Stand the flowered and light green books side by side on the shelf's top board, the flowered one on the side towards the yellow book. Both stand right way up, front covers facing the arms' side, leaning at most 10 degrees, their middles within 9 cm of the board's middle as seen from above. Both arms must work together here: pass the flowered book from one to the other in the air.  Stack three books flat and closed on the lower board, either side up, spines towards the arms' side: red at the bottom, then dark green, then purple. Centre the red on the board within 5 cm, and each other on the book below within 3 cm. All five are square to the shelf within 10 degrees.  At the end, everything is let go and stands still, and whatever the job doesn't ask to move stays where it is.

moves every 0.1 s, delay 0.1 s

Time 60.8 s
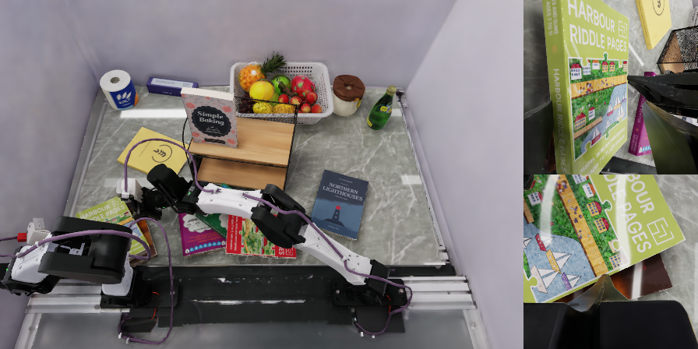C559 R415733354410541486484499599000 L397724335509549587557426535089

R506508492499497499500 L513468510513498483500
R506508492499497499500 L514472511512498484500
R506507492498497498500 L514478511511498487500
R506506492498496498500 L513484511509499490500
R506505492498497498500 L513489510507499492500
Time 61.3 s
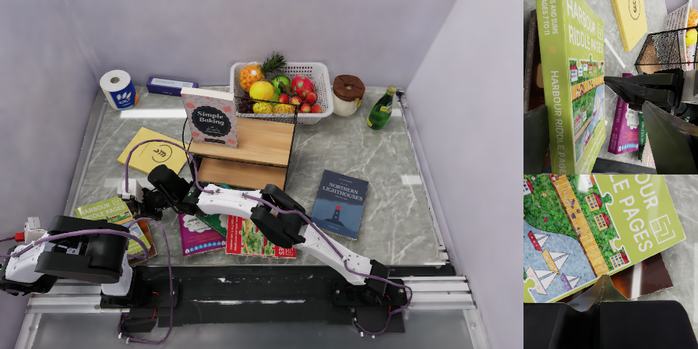C559 R415734354410541486484498599000 L399718337513541590549418530089

R506505492498497498500 L515492510506500493500
R505504494499497499500 L513495509505499495500
R503498498 L507495507504499498500
R501491505 L503494506504499499500
R501491508 L501493505504499499500
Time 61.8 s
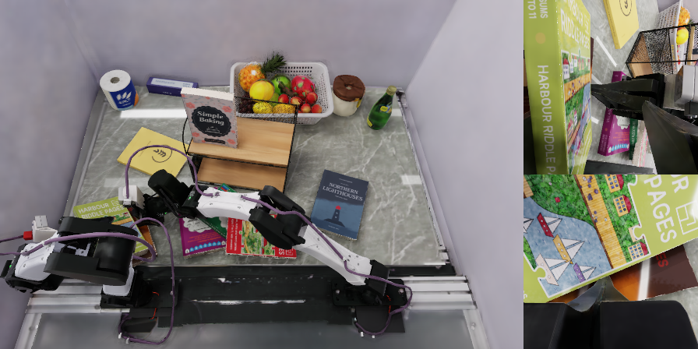C559 R416737349412543481480502598000 L403718339515539591546416529089

R501492509 L501493504504499498500
R501492508 L501493504504499498500
R501492508 L502493504504499498500
R500492506 L502493504504499498500
R500492505 L502494503504500498500
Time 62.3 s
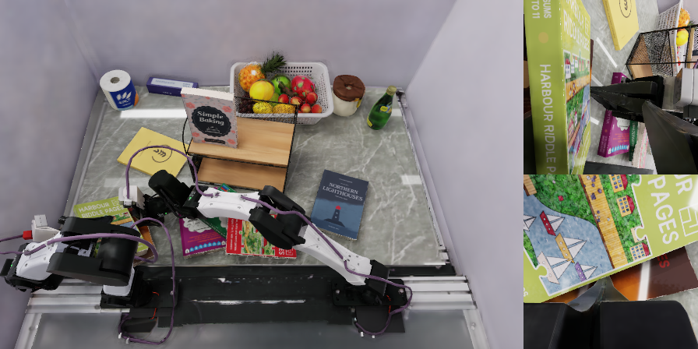C559 R416737349412543480479502598000 L403718339515539591546416529089

R500492504 L502496503503500498500
R500492504 L502498502
R499493504 L501499500
R498493503 L501501499
R498493502
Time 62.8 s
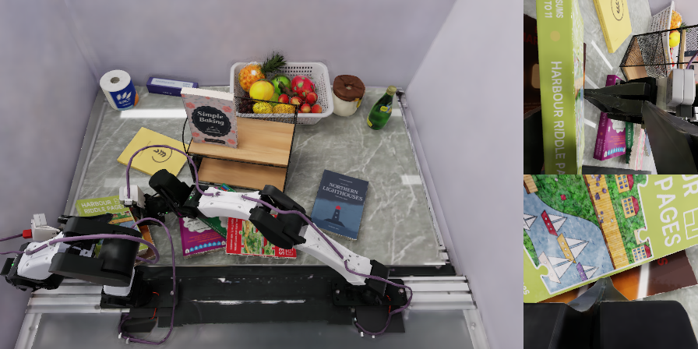C559 R417737350412543481480502598000 L403716340515535592545414525089

R498493502
R498493501
R497493501
R497493501
R497493500
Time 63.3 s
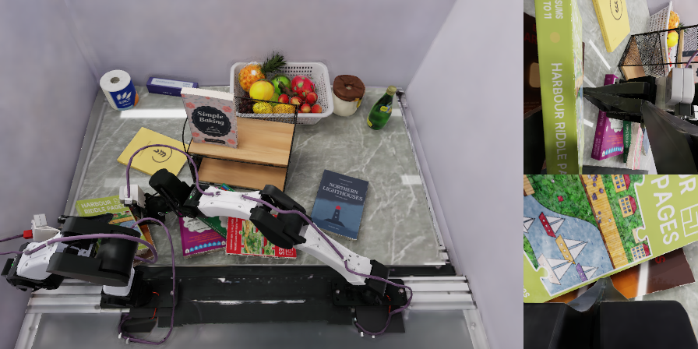C559 R417737350412544482480501598000 L404716340515535593543413525089

R497494500
R497494500
R497494500
R497494500
R497494500 L498502499499500501460
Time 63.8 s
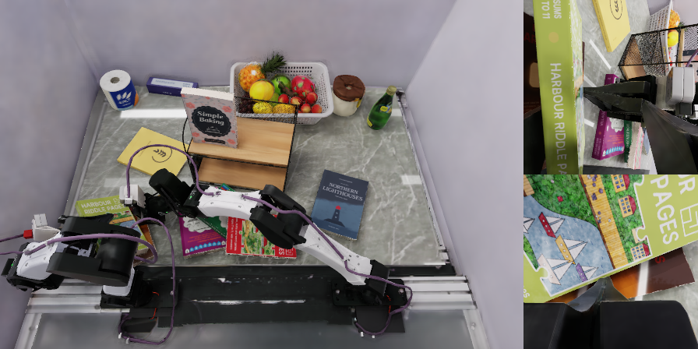C559 R417737350412544482480501598000 L404716340516535592544414525089

R497494500 L497503498498500502460
R498494500 L495505497497500504460
R499496501 L493507496496500506460
R501503500 L491510495495500508460
R502510498498500497500 L490511495494499509464
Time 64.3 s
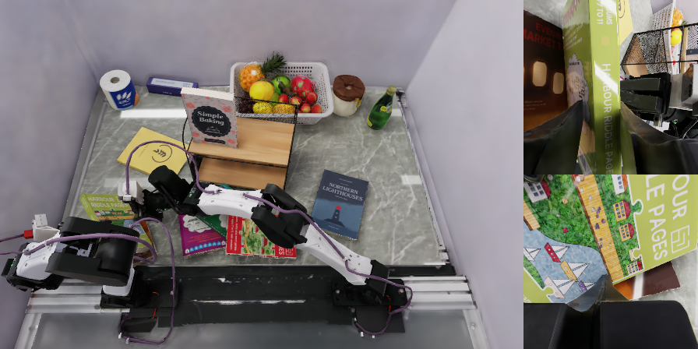C559 R416732352410540483481499598000 L403718340515537592546415527033

R508512498498499496500 L492508496496499507471
R514511499498499496500 L492507497497499506475
R518508502498499495500 L494496498499498504477
R521506505498499495500 L494488498500498503478
R519502506498499496500 L493483498500498503478
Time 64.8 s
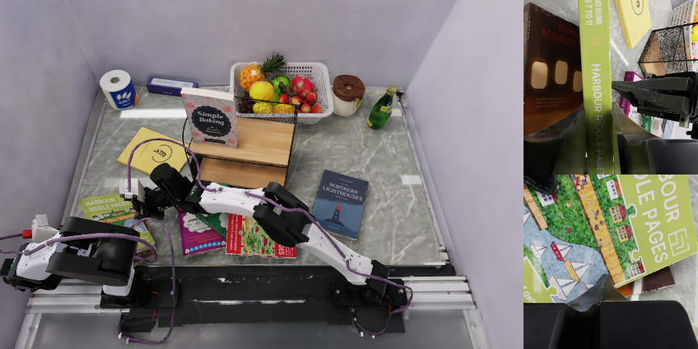C559 R417731352410540482480499598000 L401721338513543589552420531023

R517505508498500496500 L492484498500498503490
R515511508498501495500 L492484498500499504490
R513516506498501495500 L493486498500499504490
R512519503498501494500 L493485498500499504490
R512519502498501494500 L492485498500499505490
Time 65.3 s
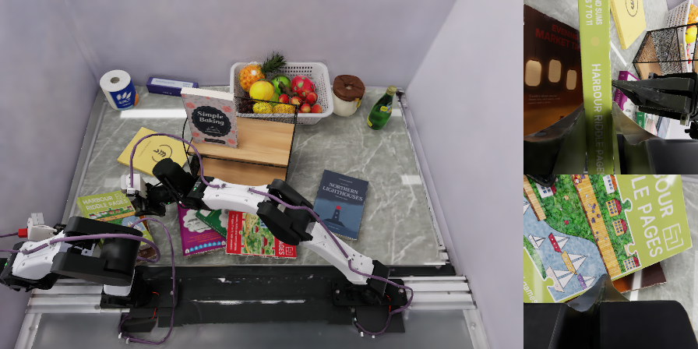C559 R419727353410539482479498598000 L401716338514543589551420531023

R511517503498501495500 L492485498500499504490
R510515503498501495500 L493486498500499504490
R507509504499501497500 L493488499500499504490
R504503503 L494491499500499504490
L494494499500499504490
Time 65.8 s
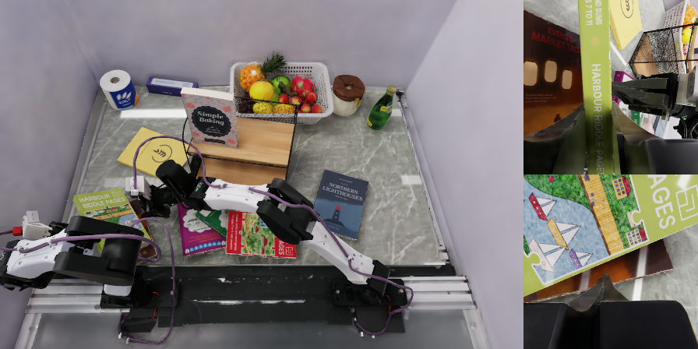C559 R421731354411542482480500598000 L401713338514543589551420531023

L494494499500499505490
R499498499 L493495499500499505490
R499498499 L493495499500498505490
R499499499 L493495499500499504490
L495497500500499503490
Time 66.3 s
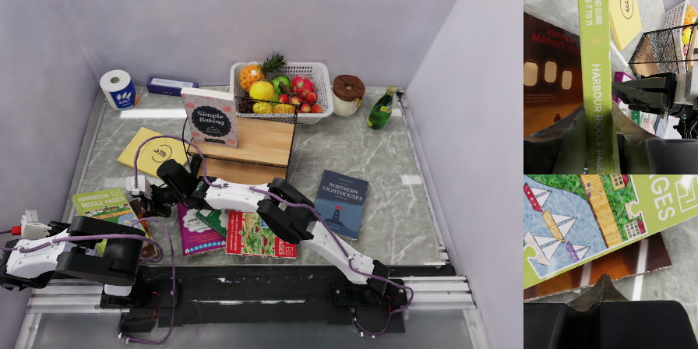C559 R422732354411542482480501598000 L400712337512543589552421531023

L497499500
hold
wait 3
R509489503494498506540 L505489513506500499490
R518479507488497512540 L510477526511501498490
R530474510485499513540 L519467533515505498490
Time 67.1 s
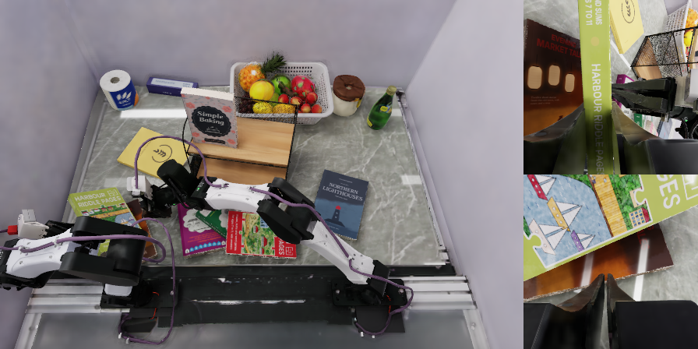C559 R423732353411542480479502598022 L399711338510544589555422532023

R535469516484503513525 L526460535519508497490
R537467515485505511520 L526458532520509495490
R524472508489503509511 L518468523516507495490
R524475501490503507500 L519467520515509496490
R528479498489504505500 L521464518514510498490
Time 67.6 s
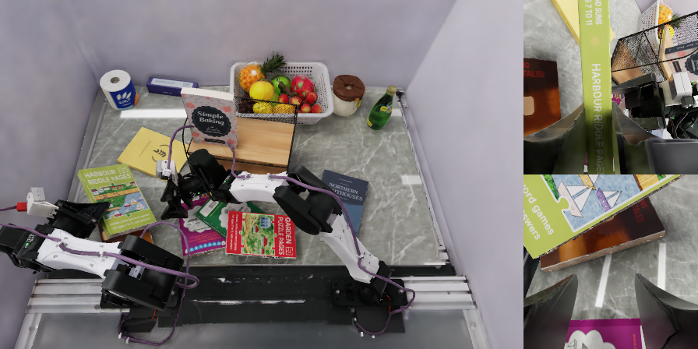C559 R437724358407530478483516597061 L407700348517532593559421516023

R538485496486506502500 L526460519515513500490
R528486501489505502500 L522467515513511501490
R526482503491506503500 L522467512513511500490
R528482501490506503500 L523467511512511500490
R538486495488506501500 L528463512512513503490
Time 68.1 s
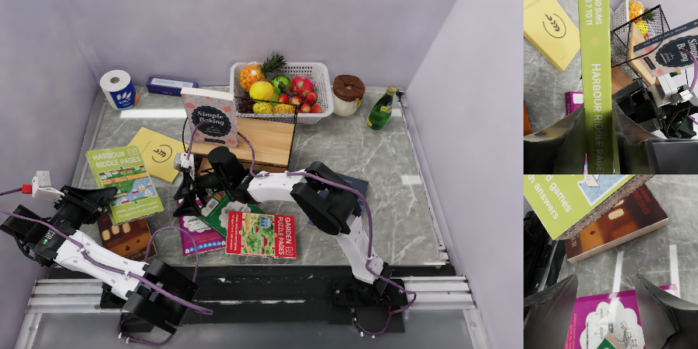C559 R449717356405525481488527595061 L415688352525521595562421501023

R528488499490505501500 L522471510510512502490
R527484500491505503500 L523469507511511503490
R529484499490505503500 L523469507511510503490
R538488494487505502500 L528466508511511504490
R528489498490504502500 L523473507509509504490
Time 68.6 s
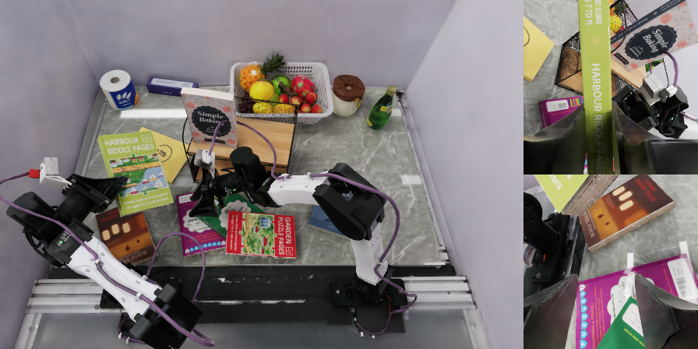C559 R463712353404523484493537593061 L425678354538511592562423483023

R527484499490504504500 L521474506510507503490
R528484497489503505500 L521473506512505503490
R537487494486503504500 L526471507514506503490
R528488497489503504500 L520476507512503503490
R527482498489502506500 L518475507513502501490
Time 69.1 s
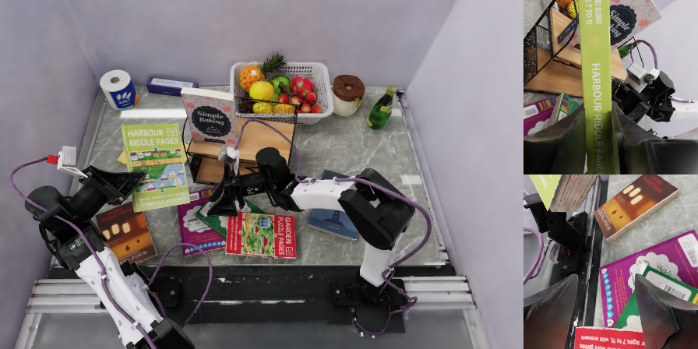C559 R476705350402517487496547588061 L439670353555502584558427464023

R527480497489501507500 L517476507514501499490
R534480496486501507500 L521476507516502498490
R527483499488501506500 L517477506515500499490
R524477499489500507500 L515476505516499498490
R523475500489499508500 L515476505516499496490
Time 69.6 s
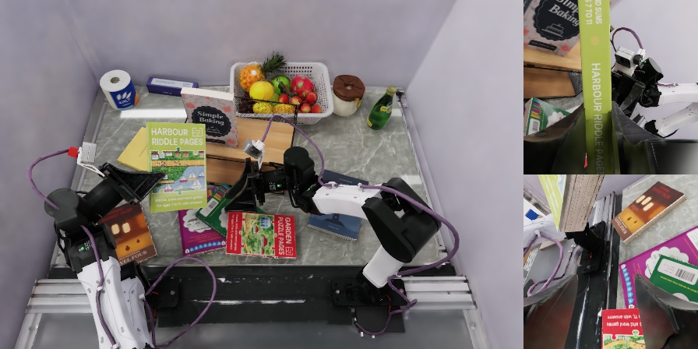C559 R487695349401507488494555583061 L451665350567493574550430449023

R528473500487499508500 L519478505517501494490
R522479502489499507500 L514480506515499494490
R519475504490498507500 L514479504515499493490
R517472506490498507500 L515478503516499492490
R519469509490498507500 L518479502516501491490
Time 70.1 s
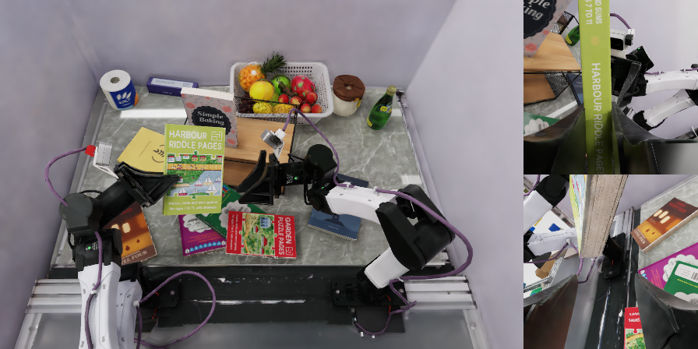C559 R496684349401495486486561578061 L460664348576485564539432438023

R516465512492498508500 L518479500515502491490
R511466513494498508500 L511478504514498490490
R506468514495498507500 L506478507512495490490
R504474515495499506500 L503480508511494490490
R501486515494499503500 L500480509510493491490
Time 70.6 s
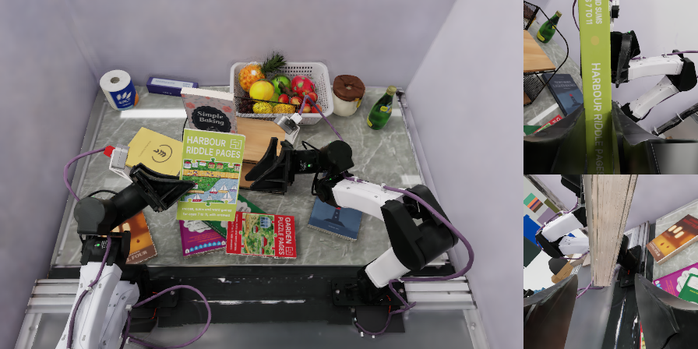C559 R502671351402485484478562575061 L469663344582477552526434429023

R499492515494499502500 L496481510509492492490
R497496516493500501500 L493482511509491493490
R497496518494500501500 L493482511508491493490
R497497518494501501500 L493483511508491494490
R496497519494501501500 L494484510507491494490
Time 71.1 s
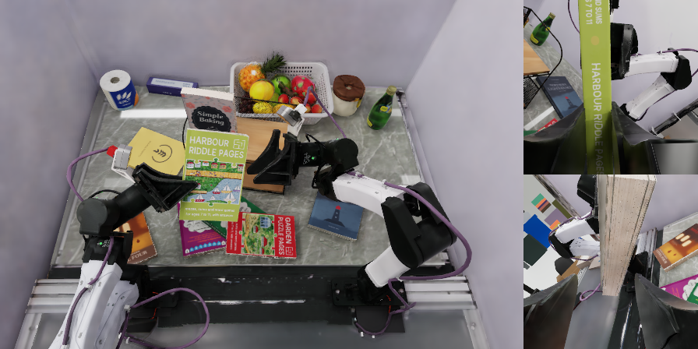C559 R503665351403482481474561575061 L470662344583474550524435428023

R496498519493501501500 L493484510507491494490
R496499519494501501500 L494485507507492495490
R496502518494501500500 L494487506506494496490
R496504517494502500500 L495489504505495497490
R496506516494502500500 L497493502503497498490
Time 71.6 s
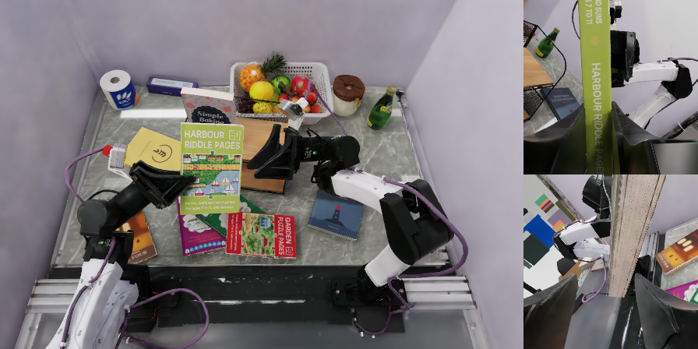C559 R503662352404480480472561574061 L469660346578469554526437427023

R495506516494502500500 L499496500
R495507517494502500500
R495507517494502499500
R496507515494502499500 L501501498
R497504510495502500500 L501501498
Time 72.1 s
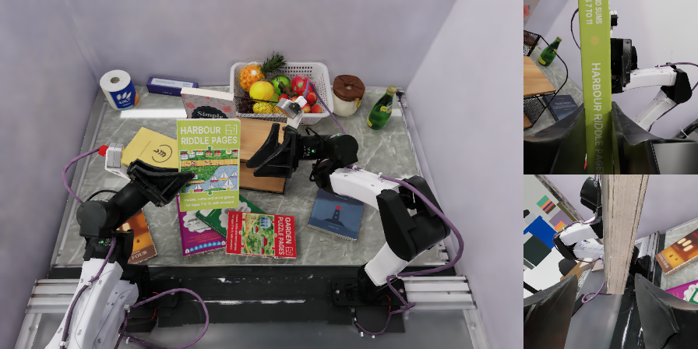C559 R503663354404480481472562573061 L468658347576467556527438426023

R498500506497502500500 L501501498
R498499504
R499498503
R499499502 L500502500
L500502500
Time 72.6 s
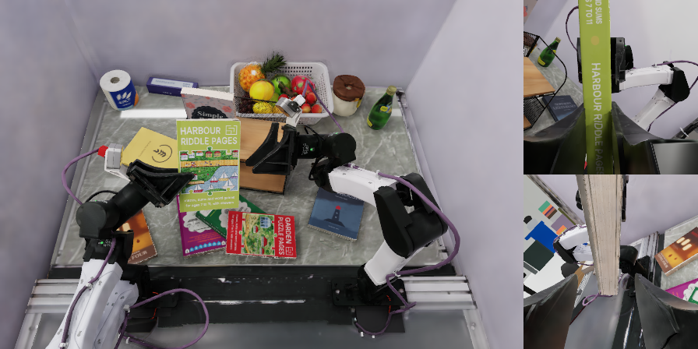C559 R503664356404480482473565571061 L468658346576466555526439426023

L501502500
L501502500
hold
hold
hold
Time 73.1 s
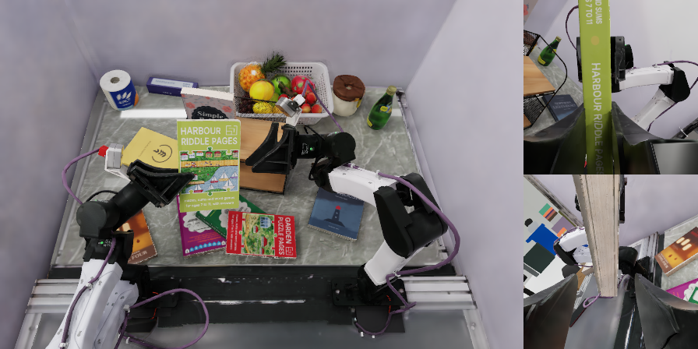C559 R502664357403480483474566570061 L468658346576467555526438426023

R493495498
R485491498501498500500
R477489497
R474490495
R479497495
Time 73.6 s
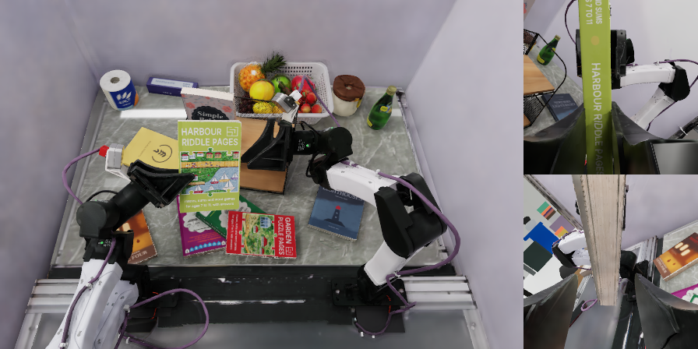C559 R499660357404479482473564572061 L468658346577467555526438426023

R482500497
R484501498
R484499497
R485499496
R490500497
